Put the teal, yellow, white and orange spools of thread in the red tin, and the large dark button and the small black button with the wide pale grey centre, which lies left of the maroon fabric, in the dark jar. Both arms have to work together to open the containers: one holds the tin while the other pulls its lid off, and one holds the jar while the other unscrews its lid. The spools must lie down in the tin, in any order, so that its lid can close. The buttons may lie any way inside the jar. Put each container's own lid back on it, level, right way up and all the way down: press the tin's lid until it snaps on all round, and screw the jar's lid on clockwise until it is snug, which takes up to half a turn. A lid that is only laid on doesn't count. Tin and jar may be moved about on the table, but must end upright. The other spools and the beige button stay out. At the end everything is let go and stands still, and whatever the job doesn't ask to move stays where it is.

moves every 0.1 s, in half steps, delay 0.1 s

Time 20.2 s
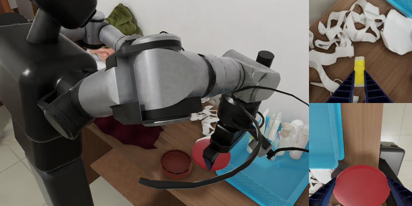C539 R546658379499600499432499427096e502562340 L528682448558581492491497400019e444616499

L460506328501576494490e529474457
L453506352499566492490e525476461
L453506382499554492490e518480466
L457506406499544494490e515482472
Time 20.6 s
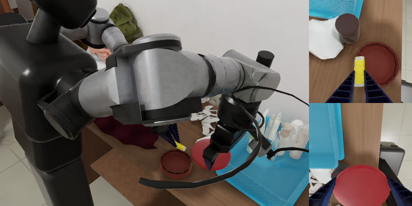C539 R546658379499600499432499427096e502562340 L518684410548578460437499422019e450610490

L467504436498532496490e510486479
L480504465500518498490e505492489
L493502489500506498490e502498496
hold
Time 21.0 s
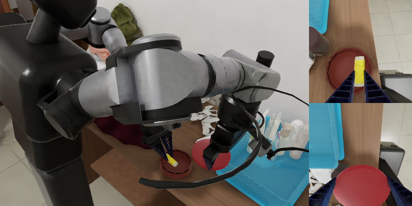C539 R546658379499600499432499427096e502562340 L513684401543577452426499433019e451609486

hold
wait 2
L502510498500494500490
L502522496500488500490
L498528496500490502490
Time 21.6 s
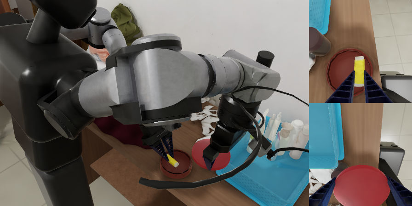C539 R546658379499600499432499427096e502562340 L514686400546576454429500429019e452610486

L498528500
L500530502
L498528500
L498516500500500500514
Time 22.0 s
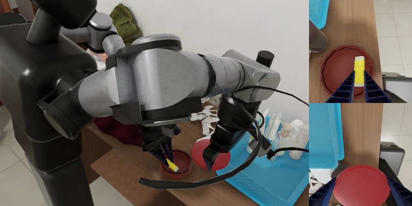C539 R546658379499600499432499427096e502562340 L514692400546577455430500428019e452613484

L500506500500500500505
hold
hold
hold
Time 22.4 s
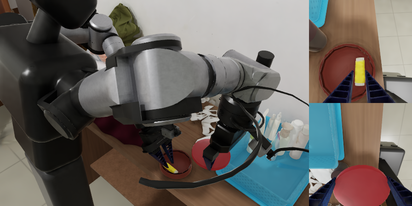C539 R546658379499600499432499427096e502562340 L514692400546576455430500428024e452613484

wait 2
L498480500
L500460500
L497436508500500498505
L488426515500500498505
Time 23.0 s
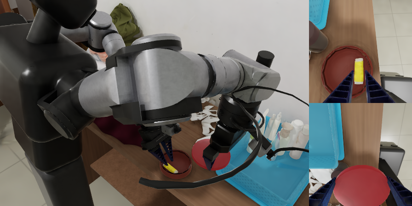C539 R546658379499600499432499427096e502562340 L513686401546577455431499428025e451610486

L493452509
L498484500
hold
hold
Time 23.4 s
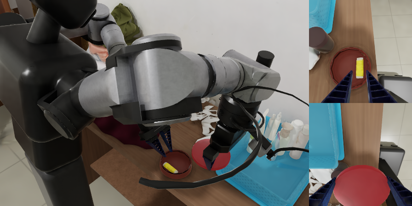C539 R546658379499600499432499427096e502562340 L512680402546576455431499428028e450607490

hold
L504496515500494502500e497500508
L518494552498478504500e484512530
L530494608493458505500e467530563
L531500665489438507500e444546586
L521510714489422509500e420558597
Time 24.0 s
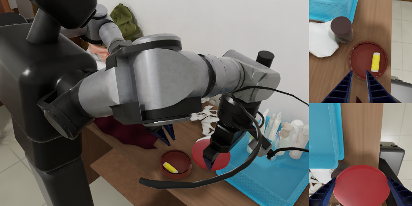C539 R546658379499600499432499427096e502562340 L518679424555576467455494411028e442612499

L495524755491410509500e398564599
L461534783495400509500e379562591
L418540792499398508500e366554577
L383536782505400505500e360542562
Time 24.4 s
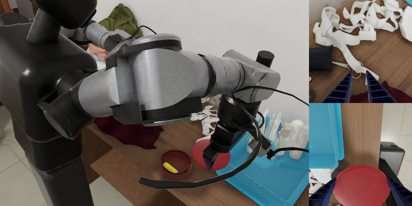C539 R546658379499600499432499427096e502562340 L511684484561579509526490404028e420622517

L356530749510410503500e368528543
L356516703512424501500e384516529
L376506647512442501500e414506516
L422500582508468501500e449502506
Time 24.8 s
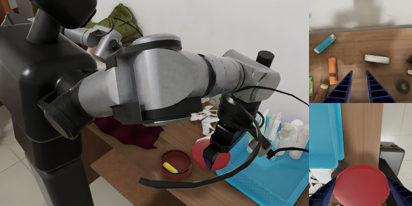C539 R546658379499600499432499427096e502562340 L486688525546577544572497430028e399627525

L470500529504490502500e480500502
L493500505
hold
hold
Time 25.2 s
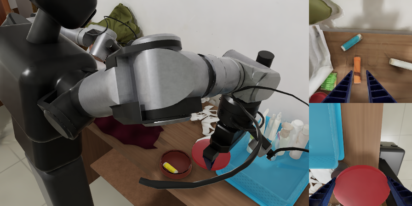C539 R546658379499600499432499427096e502562340 L479688532540577550578500437028e394627526

hold
L500510504494500503500
L497522508487502509500
L498520514489502509500
L501520512
L503524508
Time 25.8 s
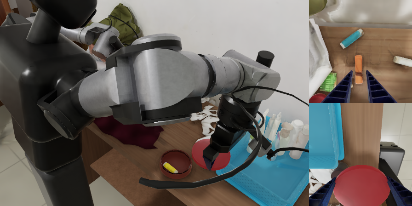C539 R546658379499600499432499427096e502562340 L479692533537582544577499436028e394627526

L500522502
L498514500
L500510500
L500510500500500500472
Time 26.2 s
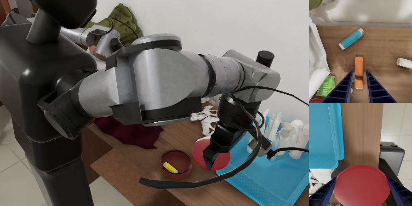C539 R546658379499600499432499427096e502562340 L479695534537582544577499436028e394628525

L498506500500500500472
L498504500500500500486
L498504500500500500487
L498502498500500500487
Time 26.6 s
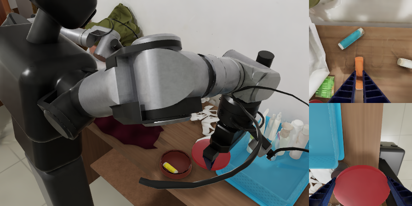C539 R546658379499600499432499427096e502562340 L479695534537582544577500436014e394628525

L498502498
L496466498
L495430495
L499404492
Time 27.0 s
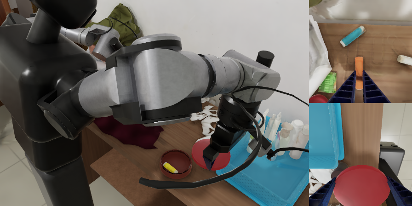C539 R546658379499600499432499427096e502562340 L477690533536582544577500436014e393625526

L494406483
L497444490
L504478498
L500496502
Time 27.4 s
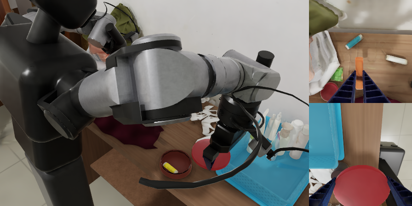C539 R546658379499600499432499427096e502562340 L476678531537582544577500436014e393620528

L500496502
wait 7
L507502493498502500490e506500499
L525508473496512502490e518502498
L549516443491526505490e537506494
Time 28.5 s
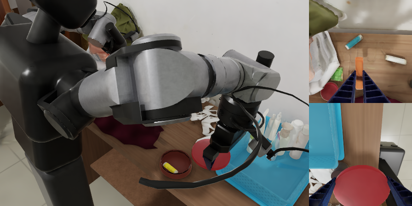C539 R546658379499600499432499427096e502562340 L478678530538582543576499434014e395620528

L570520414487538507490e556508488
L585520389487548505490e568506484
L594518366488558503490e579502477
L595514344488566503490e590498468
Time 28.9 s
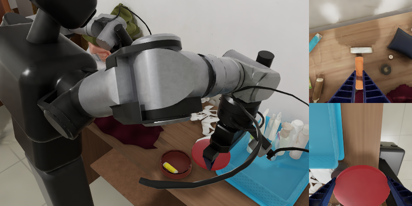C539 R546658379499600499432499427096e502562340 L495683505546587518546494411014e409621523

L592506330490570501490e598492457
L585500319492572499490e601486447
L574498315494570497490e598480439
L559496318497570494490e593476430
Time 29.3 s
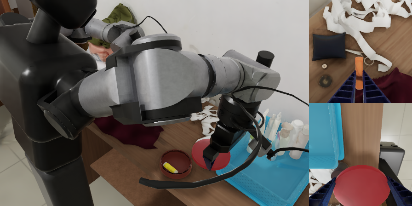C539 R546658379499600499432499427096e502562340 L511683471547587490500488401014e427619515

L547496324499568490490e583474425
L535496337503562488490e573474422
L525498352505556489490e564474421
L519500371505548489490e551474423
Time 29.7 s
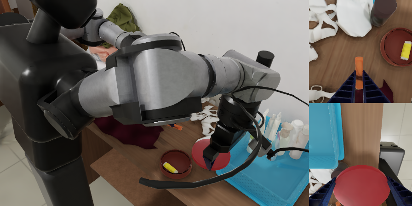C539 R546658379499600499432499427096e502562340 L520682430541584465447491416014e444613498

L514502395506540487490e540478432
L510502417505532489490e529482445
L505504440505524493490e519488458
L506502468503514494490e511494475
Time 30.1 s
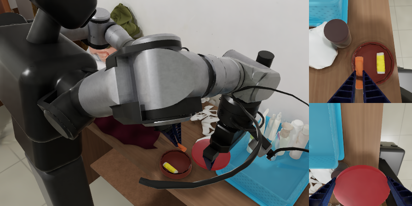C539 R546658379499600499432499427096e502562340 L522682410538582457427498432014e451610487

L503502490e503498492
hold
hold
hold
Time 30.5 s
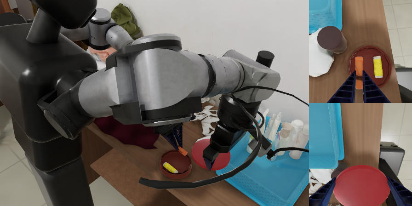C539 R546658379499600499432499427096e502562340 L522682409538582457426499433014e452609484

hold
L504512496
L507524495
L506530497
L504526498
L502526500
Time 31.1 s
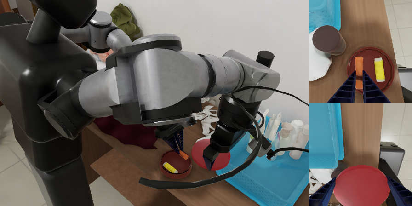C539 R546658379499600499432499427096e502562340 L523686408538582457426500433014e453612482

L502530500
L502532500
L500526502e501504492
L500514502500498500514e502496496
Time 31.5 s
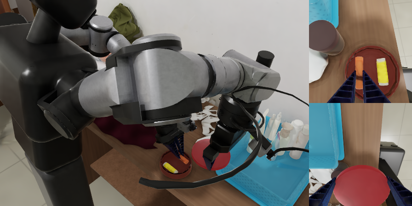C539 R546658379499600499432499427096e502562340 L523692408538582457426499433014e453614481

L502504502502500500505
hold
hold
hold
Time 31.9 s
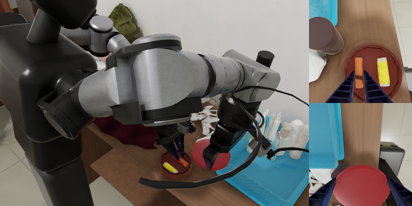C539 R546658379499600499432499427096e502562340 L524693408538582457426500433019e453613480

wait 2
L500480502
L500460502
Re498498500 L502470500498498500510e499490508
L493456505498496500510
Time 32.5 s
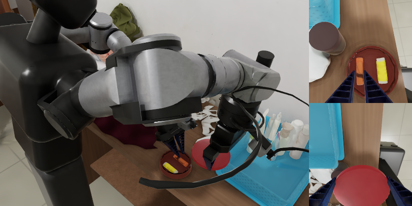C539 R546658379499600499432499427096e502562341 L524687408538582457426500433023e453611482

Re498498500 L491466507500498500505e496490518
L493446507500498498500
Re498500498 L490468503e496490514
Re498500498 L500484500e497506506
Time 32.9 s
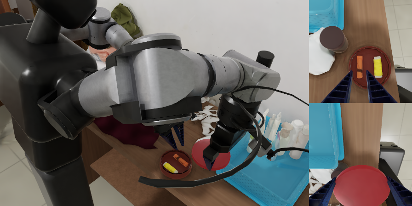C539 R546658379499600499432499427096e502562341 L522679410539582458428499431028e452608485

L496482500500488502500
Re498500500 L498480500498486502500e500496504
L500468500498484498500
L498482502498486500500
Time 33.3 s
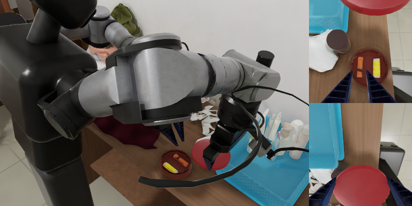C539 R546658379499600499432499427096e502562341 L522675411543582462436498423028e452607485

L498490498
hold
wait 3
L502500504500498500500e500500500
L509502513500490502500e500502498
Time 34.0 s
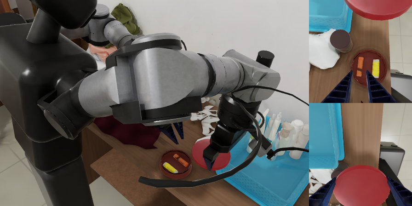C539 R546658379499600499432499427096e502562341 L522673410544581462437498423028e452606486

L517502526500482504500e500504498
L528502537499474506500e500506498
L532502550497464508500e500508500
L537502563495456507500e498510502
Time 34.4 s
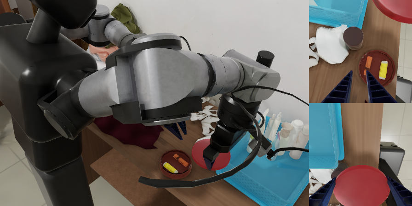C539 R546658379499600499432499427096e502562341 L526673417547583469450496414028e452607486

L538504575495450507500e498512504
L536506587495442509500e498514502
L533510596493436509500e498514502
L528512606493432509500e498516502
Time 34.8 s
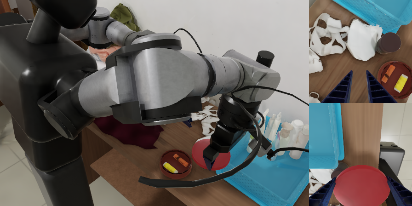C539 R546658379499600499432499427096e502562341 L535674436551585489494490401028e451609486

L519514615493428509500e498516502
L510514618491424507500e498516502
L498518623493420507500e498516502
L486522623493418507500e498516500
